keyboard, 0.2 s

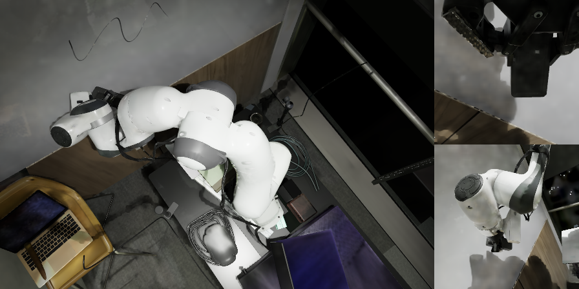R -411 1066 517, 11 72 68, 61 -59 52, 49. Camera 1308, 0 95 30, 100 0 0

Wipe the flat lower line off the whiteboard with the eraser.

> d20 f12 s10 k6 e2 l1 x41
